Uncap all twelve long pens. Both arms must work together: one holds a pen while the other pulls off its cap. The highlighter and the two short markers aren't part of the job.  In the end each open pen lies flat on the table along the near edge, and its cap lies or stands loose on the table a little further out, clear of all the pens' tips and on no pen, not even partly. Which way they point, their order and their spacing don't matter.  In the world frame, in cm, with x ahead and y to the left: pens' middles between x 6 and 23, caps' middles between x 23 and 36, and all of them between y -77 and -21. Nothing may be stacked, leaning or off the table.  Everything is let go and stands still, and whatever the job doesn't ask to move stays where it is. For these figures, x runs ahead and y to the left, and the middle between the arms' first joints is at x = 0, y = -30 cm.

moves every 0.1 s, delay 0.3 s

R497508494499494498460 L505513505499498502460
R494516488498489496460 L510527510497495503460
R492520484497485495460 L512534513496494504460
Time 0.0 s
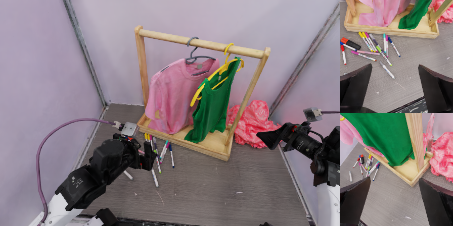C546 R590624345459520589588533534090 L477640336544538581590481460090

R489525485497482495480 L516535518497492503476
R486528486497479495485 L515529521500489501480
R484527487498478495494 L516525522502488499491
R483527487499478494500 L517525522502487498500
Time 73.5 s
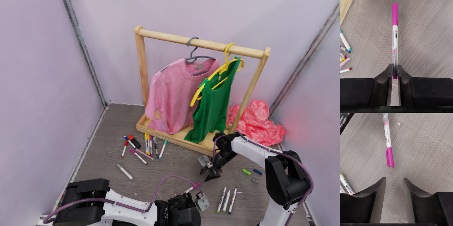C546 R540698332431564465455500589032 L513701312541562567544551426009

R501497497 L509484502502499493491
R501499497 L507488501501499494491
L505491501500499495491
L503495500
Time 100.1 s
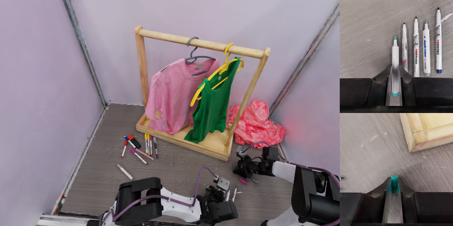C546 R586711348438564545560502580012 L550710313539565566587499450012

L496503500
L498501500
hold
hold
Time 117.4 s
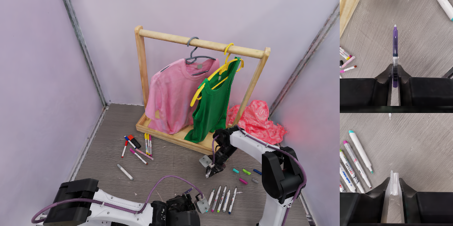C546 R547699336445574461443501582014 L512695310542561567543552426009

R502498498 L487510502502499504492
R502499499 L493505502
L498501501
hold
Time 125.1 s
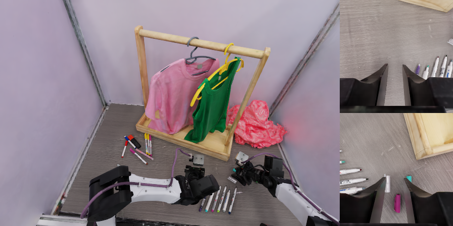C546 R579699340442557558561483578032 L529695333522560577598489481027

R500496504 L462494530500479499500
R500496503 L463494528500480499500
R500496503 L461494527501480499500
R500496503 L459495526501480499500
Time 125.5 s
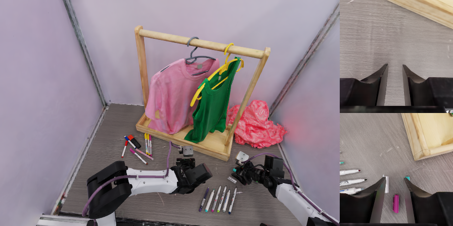C546 R579698341442556559561481577032 L519695343507561579599490499027

R500497502 L460496524501481500500
L457497522500480500500
R500502499 L455499520500479501500
R500503499 L457499518500480501500
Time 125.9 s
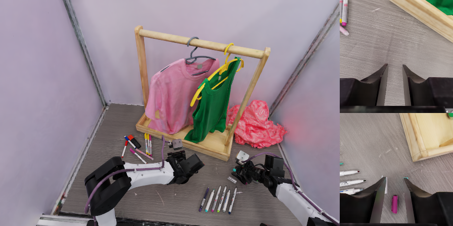C546 R579697342442555560560480577032 L509696352493562578598489517027

R500502499 L455500517500480501500
R500502499 L454502515500480501500
L456503513500481501500
L453505510499480502500
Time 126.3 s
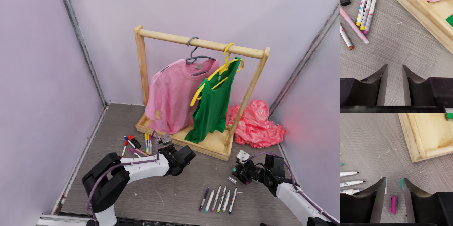C546 R579696342441555560560480577032 L497696359479562575593489535027

L452508507498480503500
L453511505498481503500
L464510501498486504500
L469513498498488504500
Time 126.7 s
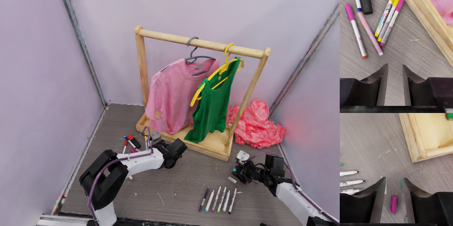C546 R579697342441555560560480577032 L485697364467563570585488551027

L472516494497490505500
L471519494496490505500
L470520492495490506500
L472520491495491506500
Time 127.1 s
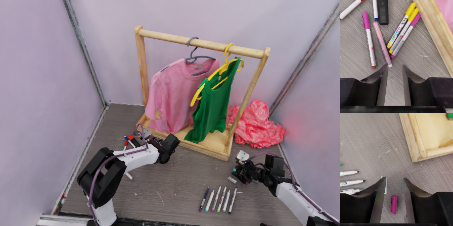C546 R579697342441555559560480578032 L477697367459563566577486562027

L475519489495493506500
L476518489495493506500
L476518489495494506500
L477517490495493506500
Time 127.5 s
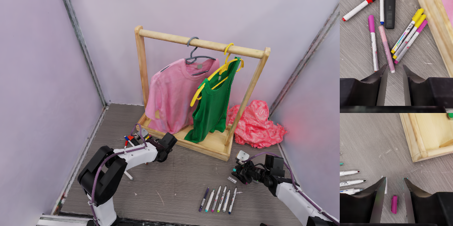C546 R579697342441555559560481578032 L473699369455563563573485567027

L478517489495494506500
L482515489495495506500
L484514489495496506500
L485513488495497506500
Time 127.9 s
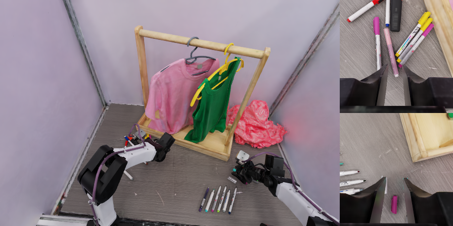C546 R579697342441555559560481578032 L470701369452564560570486570027

L486512488495497506500
L486512488495497506500
L486512488495497506500
L487511489496498506500
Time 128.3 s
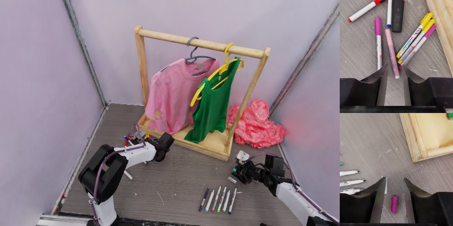C546 R579697342441555559560481578032 L469701369451564560569486571027

L490507492497499504500
L494502496
L498499500
L500498502
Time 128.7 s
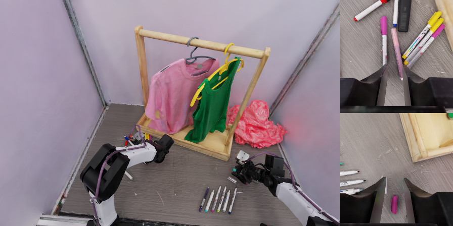C546 R579697342441555559560481578032 L466704366448564557568491573027

L502498502
L502499501
L502499501
L502499501
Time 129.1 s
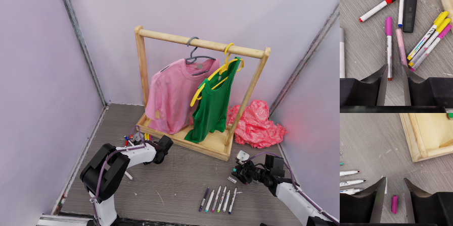C546 R579697342441555559560481578032 L465705366446563556568493573027

L501499501
L501499501
L501499501
L501499501
L499507501501496498495
L496515501501492498495
L495521499499492499500
L495524497497494501500
L497519497497497502500
L499513497
L500508499
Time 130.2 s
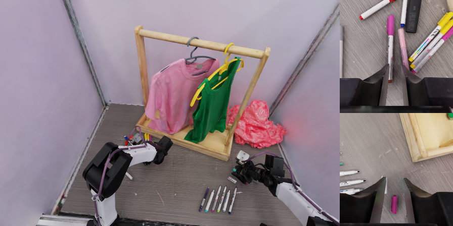C546 R579697342441555559560481578032 L464708366444564553564493576023

L501506499
L500506499
L500506498
L500505498
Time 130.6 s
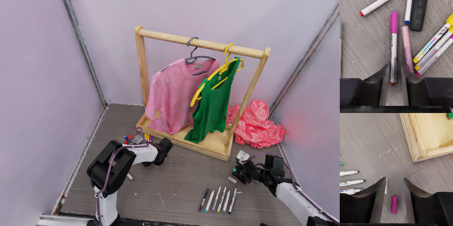C546 R579697342441555559560481578032 L463711365443564551564495577023

L500505498
L500505498499499501477
L499503499499499501477
L500503498498500500486
L501503499498500499491
L502503499498500499491
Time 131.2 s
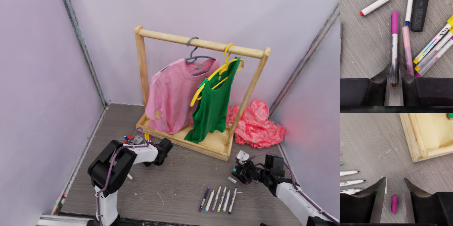C546 R579697342441555559560481578032 L463711365442563551563495578012

L502503499498501499491
L505490502502501496491
L507477506506501494491
L509462508510501491491
L510448511514501488491
L509451510513500489491
L515459502507508494491
L522471493500516500491
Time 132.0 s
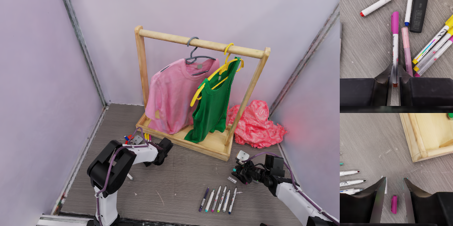C546 R579697342441555559560481578032 L464709366443563553562491578009

L530478488496522503491
L535478484495527505491
L535480483495528506491
L533482483495529507491
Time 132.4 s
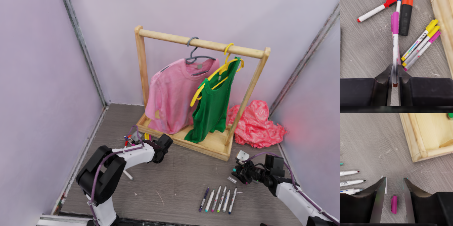C546 R579697342441555559560481578032 L467701366449563559566484573009

L532485482495529507491
L532486482496529507491
L533485482497529507491
L533485481498529507491
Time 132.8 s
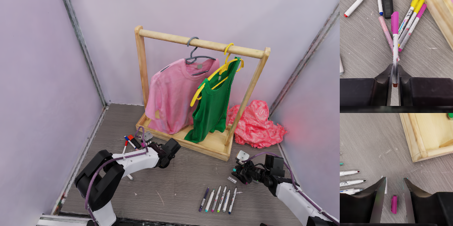C546 R579697342441555559560481578032 L477698361461564566583495555009

R490499500499493500500 L533485480499529507491
R481497501497486500500 L532486480500529507491
R472497500496479500500 L532486479501529507491
R465499496495475501500 L531486479501529506491
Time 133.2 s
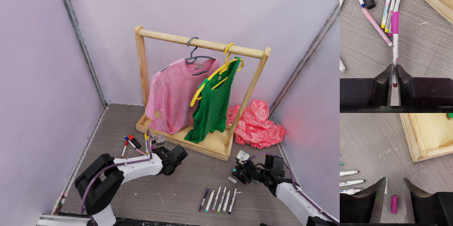C546 R579697342441555559560481578032 L486698355472565571595507531009

R462502490494473502500 L531485478502529506491
R462504486493472502500 L531485478503529506491
R462503484493472502500 L531485477504529505491
R462502483493472502500 L530485477504529505491
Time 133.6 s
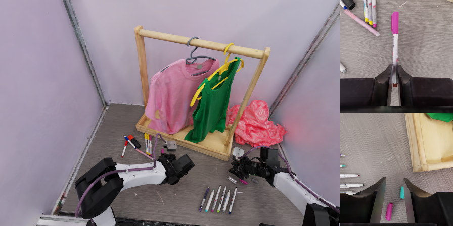C546 R574695345434558548547481586032 L494699347485565574598518504009

R463502480492472501500 L529485476505529505491
R463502478492472501500 L529484476505529504491
R465502476492473501500 L529485474506529504491
R465502473491473501500 L529485474506529503491
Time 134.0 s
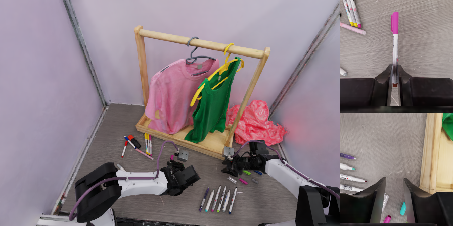C546 R564696345425561527523486596032 L501699339499564576593528478009

R467501471491473501500 L528485473507529503491
R468500471491473500500 L528485472507529502491
R471500469491475500500 L526484473507528501491
R475500469491477500500 L524484476507525499491
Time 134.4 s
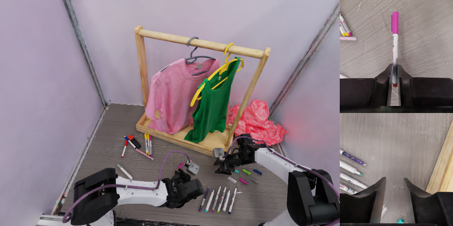C546 R554697343423564505498490599032 L507699330513563576581538455009

R481500470491481499500 L522483481506521498491
R488500475492487500500 L518483488505515496491
R492500477493489499500 L517483490504513495491
R494500478493491499500 L515484490504511495491
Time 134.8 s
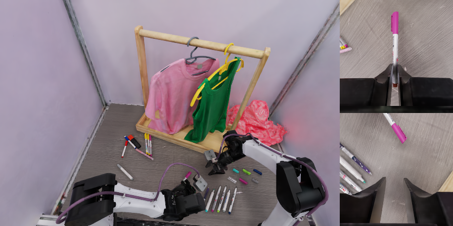C546 R545697340425565485474493596032 L512700322527562574564546438009

R493500480493491499500 L515484489503511495491
R493501480494491498500 L515484488503511494491
R494501480494491498500 L514484489503511494491
R494501480494491498500 L513485489503510494491
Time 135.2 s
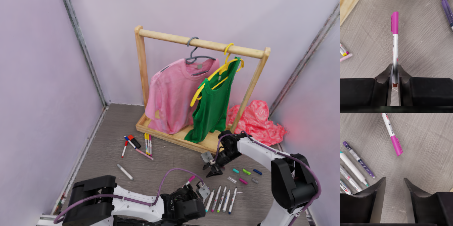C546 R542697337428565476464495593032 L514700319533560573555550433009

R496501481494492498500 L514484490502510494491
R498502483494494498500 L513483493502508493491
R501502484494496497500 L511484496501506492491
R502501486494497498500 L510484497501504492491
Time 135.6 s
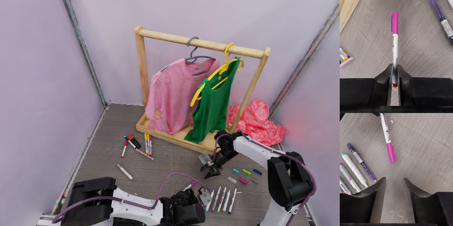C546 R540696335430565470457496590032 L515700316537560571548553430009

R501501487495498498500 L511484497500503492491
R501501487495498498500 L511484497500503492491
R501501488495498498500 L510485497500503492491
R501501491496499499500 L507489498500502494491
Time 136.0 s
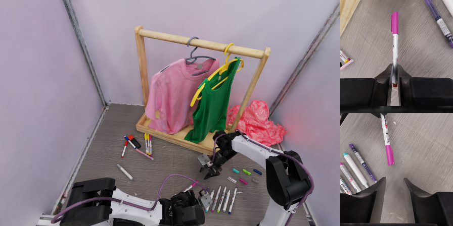C546 R539697334431565468455497589032 L516700315539559571546554429009

R502502495 L504496499
R501501498 L500502499
L498504500
L498505500
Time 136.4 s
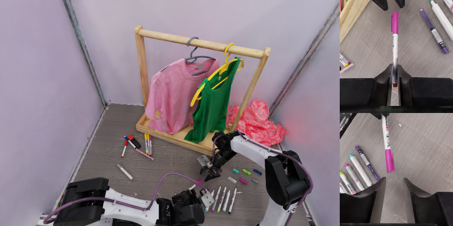C546 R539697332432564464453501588032 L519695314545556570549550428009

L498504500
L499503500
L499503500
L499503500
